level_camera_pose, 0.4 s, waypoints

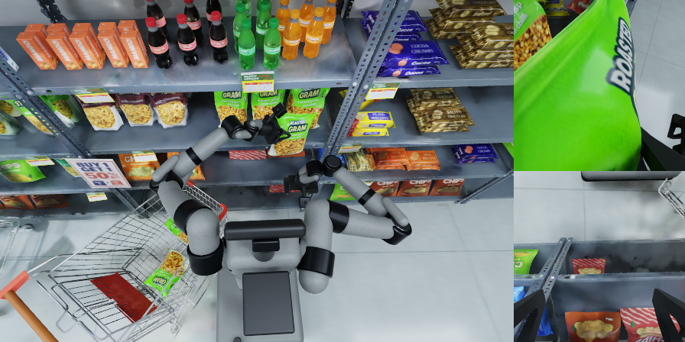R 184 1059 500, -3 100 -1, -100 -3 -4, 89. L 120 859 665, 82 52 26, 37 -11 -92, 43. Camera 1043, 1 87 49, 100 -1 0
R546765375497600499400497496089 L530715416582552526537489408043

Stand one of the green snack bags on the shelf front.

L537713420583550525533493406039
